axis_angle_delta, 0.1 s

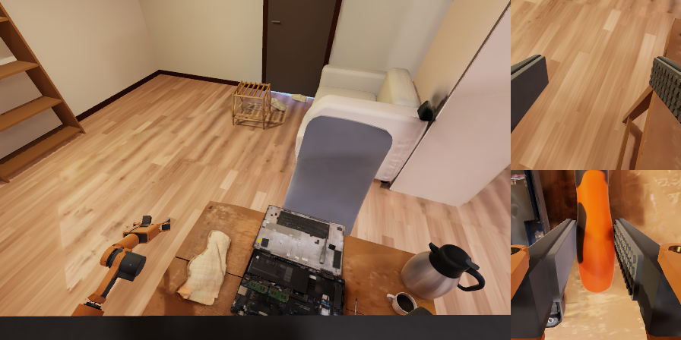R 183 -319 28, 15 -7 -99, -44 -90 0, 27. L 560 401 131, 75 2 -66, 1 -100 -1, 73. Base. Camera 55 1 928, 71 0 -70, 0 -100 0

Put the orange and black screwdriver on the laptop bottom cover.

right position: 0.9 0.1 2.5; rotation: -0.51 0.77 0.39 0.5; gripper: 0.0
left position: 0.0 0.0 0.0; rotation: 0.27 -0.05 0.96 0.1
base: 0.0 0.0 -0.1
